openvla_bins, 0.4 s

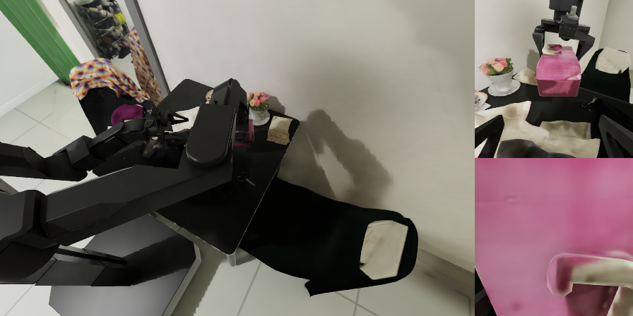R 10 -105 800, 4 41 91, -2 -91 41, 88. L -204 -111 796, 99 -1 10, 7 85 -53, 96. Camera 805, 0 -52 -85

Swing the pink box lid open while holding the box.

115 120 120 128 129 128 153 139 127 129 128 128 128 245
